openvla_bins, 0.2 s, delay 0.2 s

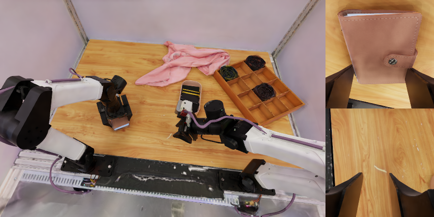R 53 85 664, -85 5 53, 26 -83 49, 41. L -196 56 770, -6 38 92, 93 -32 19, 75. Camera 714, 0 -50 -86

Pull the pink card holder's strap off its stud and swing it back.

128 129 128 128 128 128 115 140 128 116 128 135 140 200
